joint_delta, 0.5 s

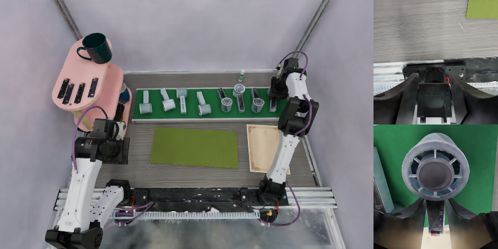R joints -15 135 121 -54 -2 -4, 502 -436 72, 37 -7 -93, -18 -98 0, 29. L joints -4 46 58 -81 0 -2, 116 298 185, 34 -2 -94, -5 -100 0, 46. Camera -166 16 966, 49 2 -87, 0 -100 -2

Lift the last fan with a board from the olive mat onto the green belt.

R500506485517501500515 L500500500500500500501
